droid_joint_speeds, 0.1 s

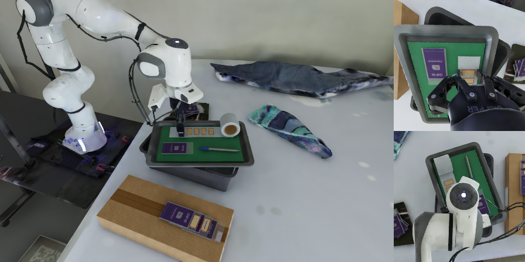R joints 5 -3 -8 -127 0 124 -23, 522 -22 136, -1 0 -100, -33 94 0, 50. Camera 805 -671 714, -25 73 -64, 95 32 0

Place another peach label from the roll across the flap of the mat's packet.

[0.00, 0.00, 0.00, 0.00, 0.02, 0.00, -0.01, 0.77]
